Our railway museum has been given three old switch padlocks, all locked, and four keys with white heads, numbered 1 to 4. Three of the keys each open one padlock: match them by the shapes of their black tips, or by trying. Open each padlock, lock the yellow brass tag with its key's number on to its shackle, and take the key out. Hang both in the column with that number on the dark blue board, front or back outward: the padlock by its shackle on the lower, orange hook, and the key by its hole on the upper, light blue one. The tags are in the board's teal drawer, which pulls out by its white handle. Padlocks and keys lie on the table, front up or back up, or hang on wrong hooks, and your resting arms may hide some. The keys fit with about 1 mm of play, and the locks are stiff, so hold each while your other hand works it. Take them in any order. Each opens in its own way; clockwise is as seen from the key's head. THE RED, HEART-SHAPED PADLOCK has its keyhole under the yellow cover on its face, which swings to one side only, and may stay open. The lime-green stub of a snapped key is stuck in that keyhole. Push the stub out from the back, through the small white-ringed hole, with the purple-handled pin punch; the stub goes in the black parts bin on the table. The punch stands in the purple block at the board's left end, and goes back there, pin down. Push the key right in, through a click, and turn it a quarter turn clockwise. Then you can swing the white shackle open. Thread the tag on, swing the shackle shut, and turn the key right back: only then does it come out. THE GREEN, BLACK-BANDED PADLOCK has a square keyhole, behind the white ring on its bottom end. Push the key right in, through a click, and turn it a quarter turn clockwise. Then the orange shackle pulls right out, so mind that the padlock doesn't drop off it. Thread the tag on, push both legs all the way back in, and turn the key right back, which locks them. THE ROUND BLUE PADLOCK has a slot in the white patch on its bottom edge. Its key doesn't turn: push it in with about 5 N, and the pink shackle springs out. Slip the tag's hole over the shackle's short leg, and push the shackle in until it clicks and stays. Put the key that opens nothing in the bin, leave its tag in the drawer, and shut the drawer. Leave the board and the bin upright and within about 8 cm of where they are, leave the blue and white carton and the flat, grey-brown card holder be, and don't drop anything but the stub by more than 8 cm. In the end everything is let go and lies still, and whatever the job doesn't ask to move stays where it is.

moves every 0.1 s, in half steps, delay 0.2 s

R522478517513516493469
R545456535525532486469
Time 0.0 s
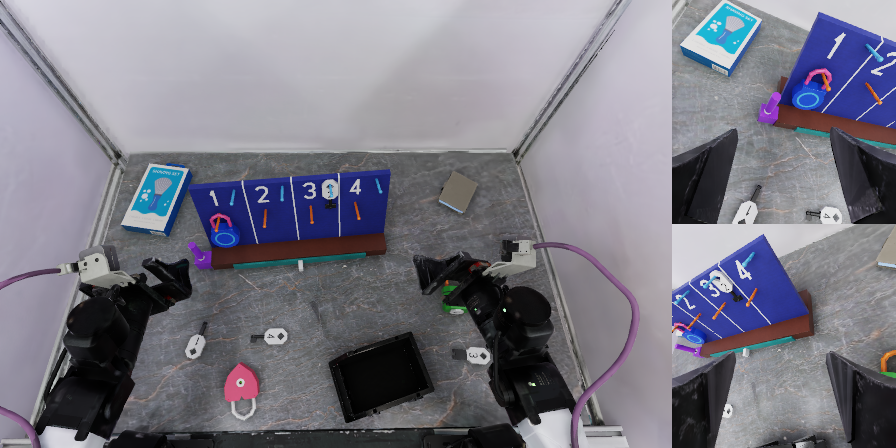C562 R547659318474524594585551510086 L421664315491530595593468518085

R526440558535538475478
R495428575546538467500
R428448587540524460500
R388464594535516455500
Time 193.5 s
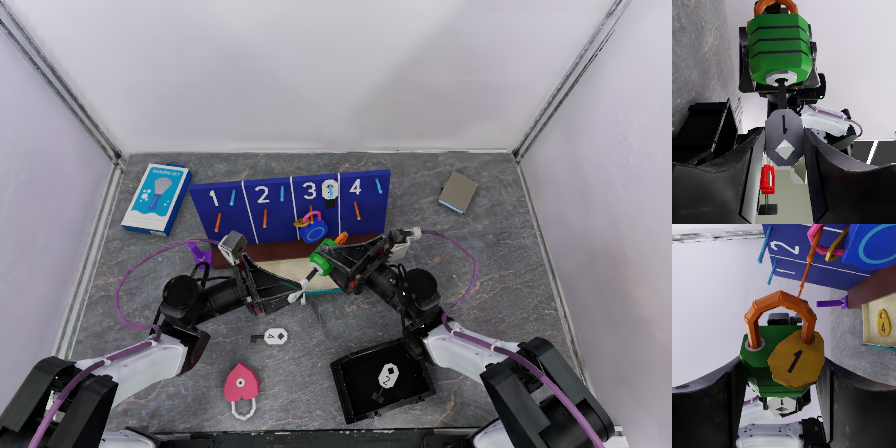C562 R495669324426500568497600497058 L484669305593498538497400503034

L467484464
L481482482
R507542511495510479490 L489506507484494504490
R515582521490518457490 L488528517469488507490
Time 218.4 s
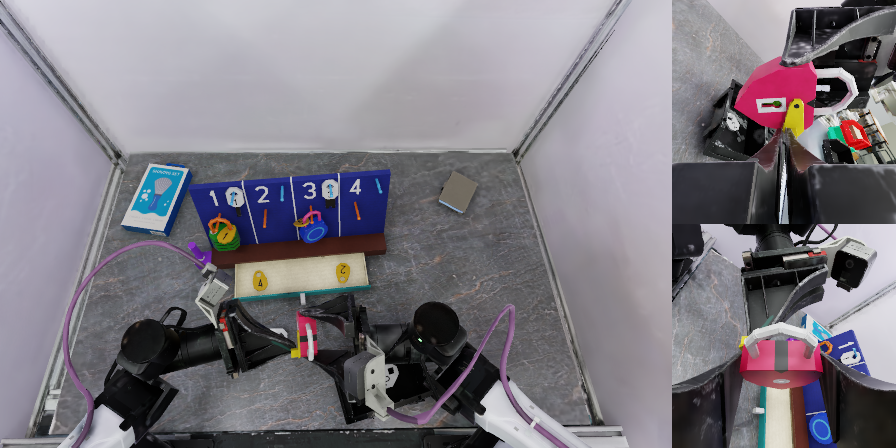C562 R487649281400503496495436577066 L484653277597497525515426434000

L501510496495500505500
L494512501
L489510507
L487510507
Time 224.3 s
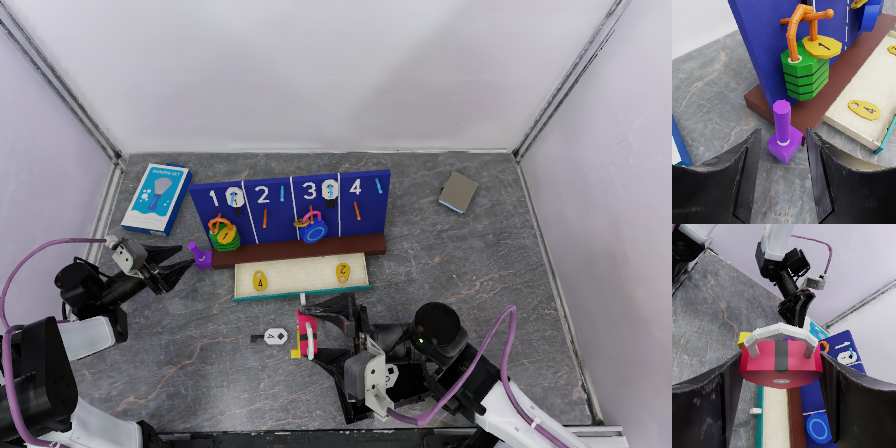C562 R487648281400503497496435576066 L420693336571508570570501429040

L510514518498494500500
L510514518498494500500
L515514519
L515516521
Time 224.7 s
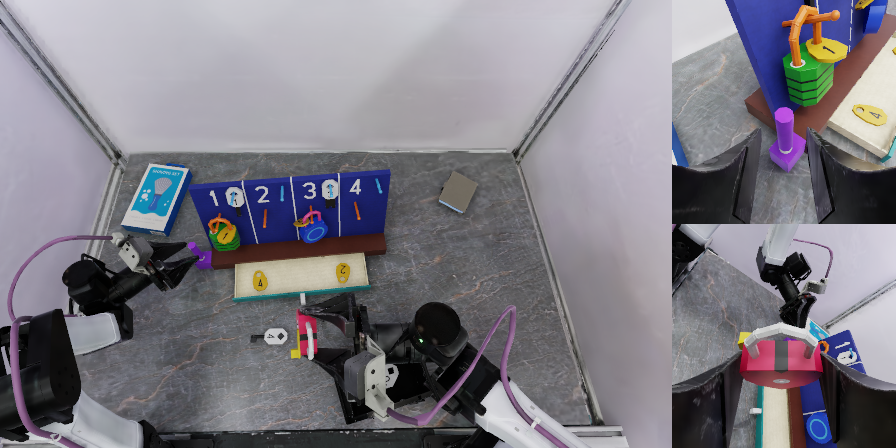C562 R487648281400503497496435576066 L421694337571507570571502429040

L512516518
L507512513
L504510509
L504508507
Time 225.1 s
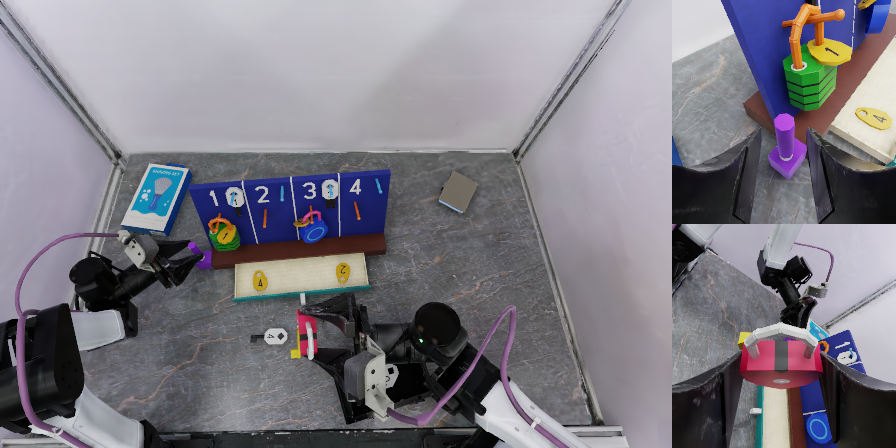C562 R487648281400503497496435576066 L423695339571507571571502429040

L504508507
L506510507
L505508505
L503506503
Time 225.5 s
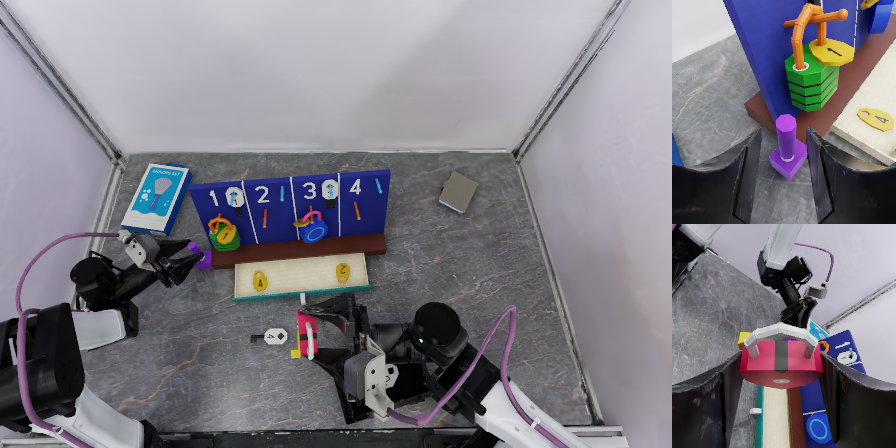C562 R487648281400503497496435576066 L423695339570508571571502430040

hold
hold
hold
hold
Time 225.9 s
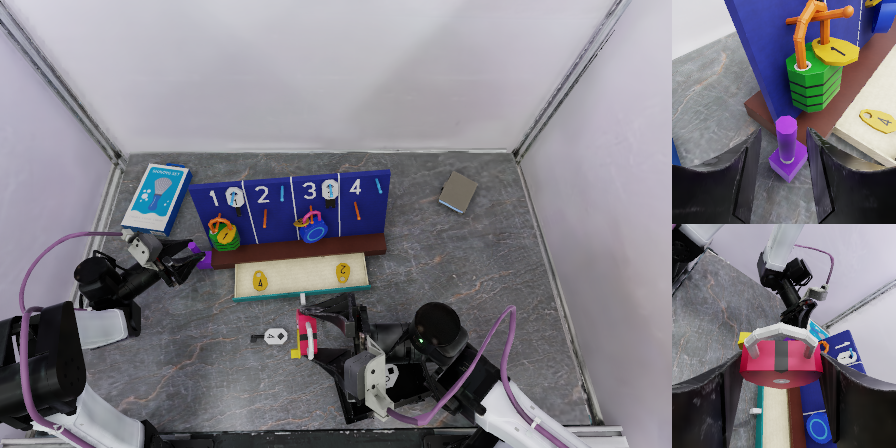C562 R487648281400503497496435576066 L423696340569508572572501431040

L502500500500500500460
L502500500500500500460
L500500500500500500475
L500500500500500500485
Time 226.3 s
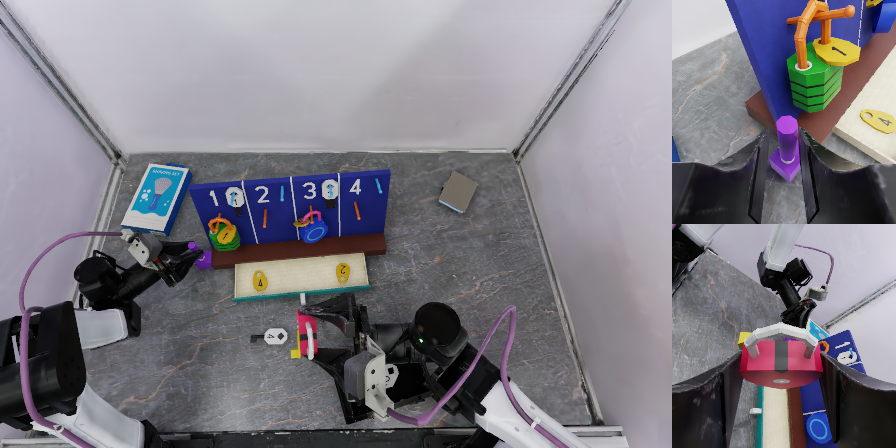C562 R487648281400503497496435576066 L423696340569508572572501431016

L500500500502500500485
L500500500502500500485
hold
hold
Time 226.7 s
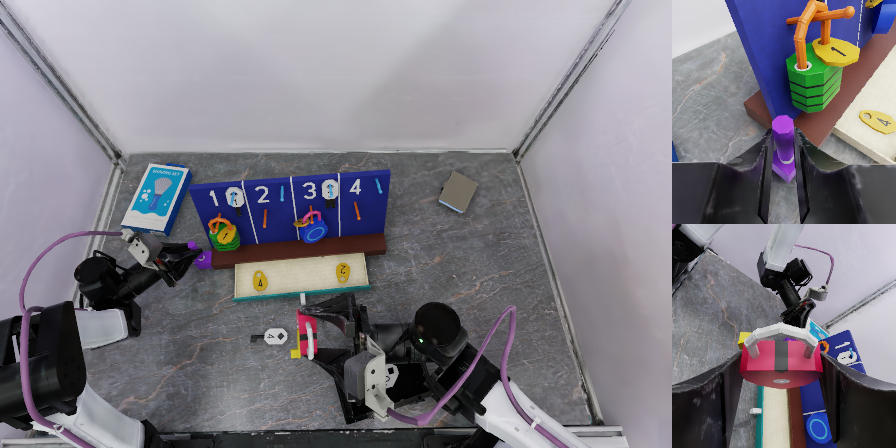C562 R487648281400503497496435576066 L423696340569508572572500431016

hold
L498488499
L498476499
L498454500
L498432499
L498412500
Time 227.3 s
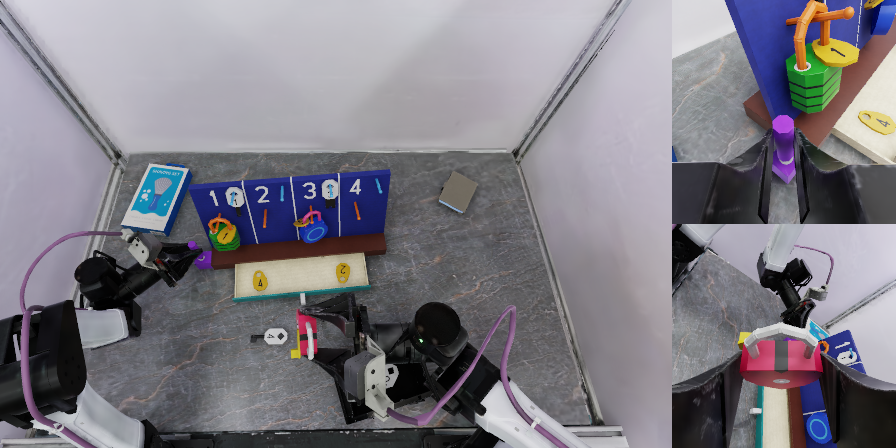C562 R487648281400503497496435576066 L423695340569508572572500431016

L498406500
L498434500
L500464498
L501492494492500500490
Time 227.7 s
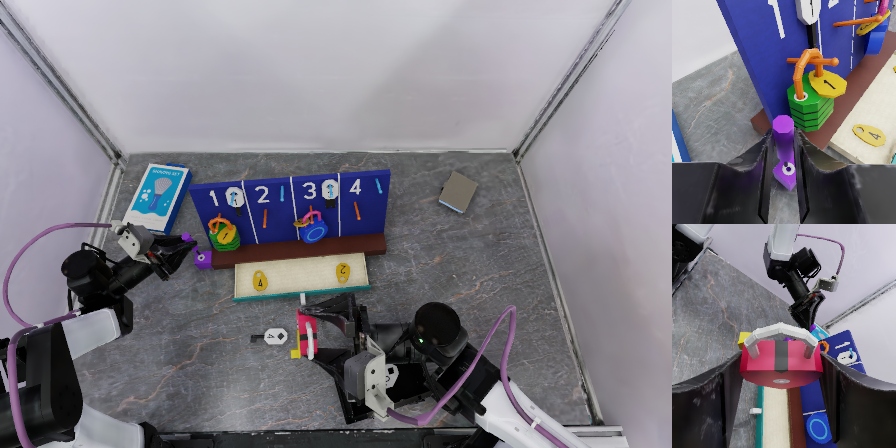C562 R487648281400503497496435576066 L423683341569506572572504431016

L501500494492500500490
R505520503480504494490 L507502486489504496490
R507540504462510486490 L515502476485508495490
R523574503424524472490 L531484450484514493490
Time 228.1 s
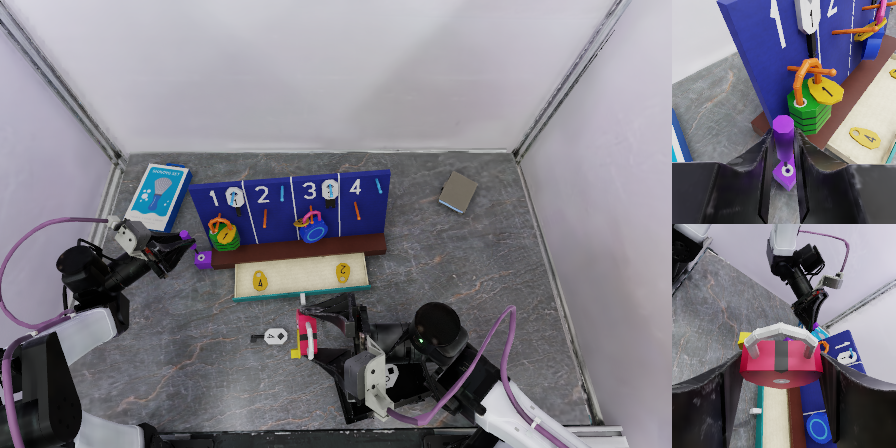C562 R487648281400503497496436577066 L423684340569508572572499431016

R537602500393536461490 L546468424481520490490
R551602500373548457490 L572440395490526492490
R562588500369558458490 L592430374494530493490
R564570502370568462490 L606436371495530495490
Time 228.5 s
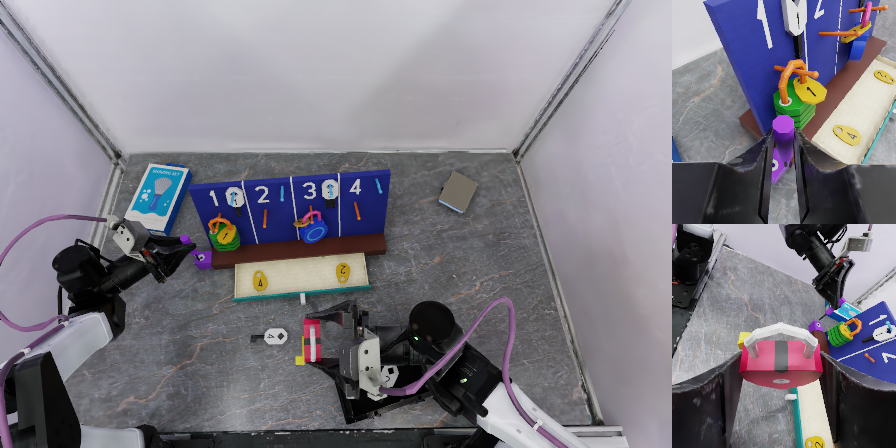C562 R491661280402519505500477597066 L429676331573510568569495427016

R564548502373574466490 L607442377495530495490
R562534502378580469490 L604458390493526496490
R562532502380584470490 L602470400491522496490
R562536500382590470490 L601476413491520496490
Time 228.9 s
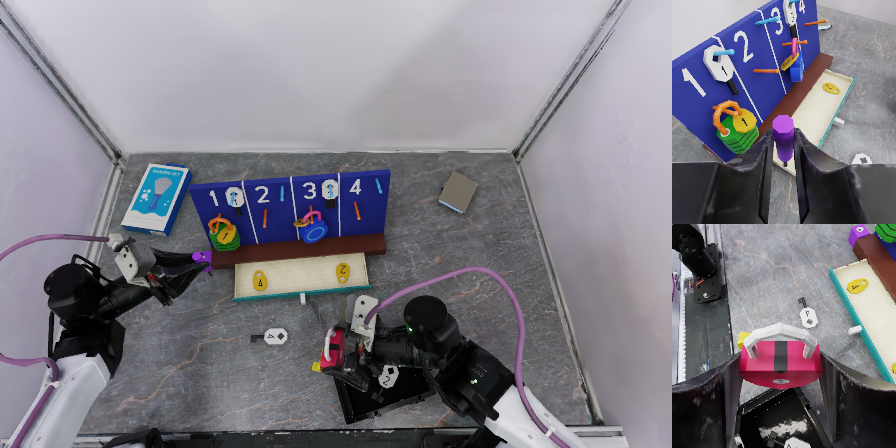C562 R500669279411542518532531590066 L446661313582506556556503417016

R561542498382594470490 L601478423493516497490
R561546498386600469490 L603478431498516499490
R563544498390604468490 L606476436501516498490
R565542497398610466490 L611474437503518495490
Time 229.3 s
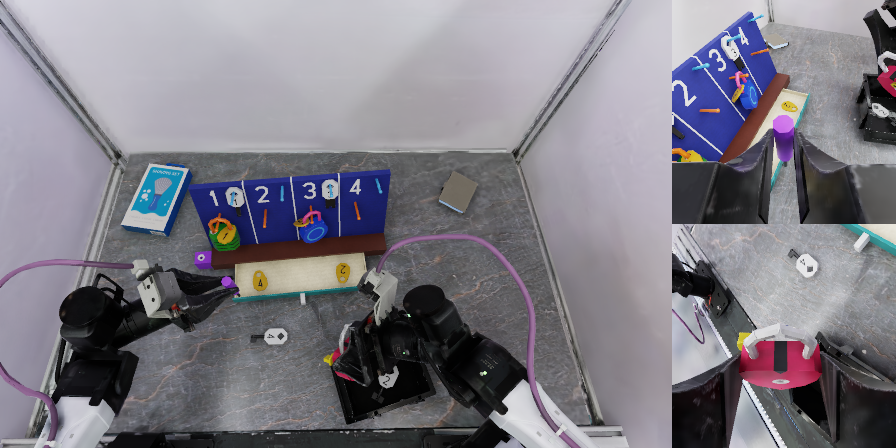C562 R507674279427564524567560543066 L465653299590503542542508410016

R567538497402614465490 L614468443507520494490
R569538494409620461490 L622462441510524491490
R572538492415622460490 L629452444516528488490
R575536487422628456490 L635456444517532486490
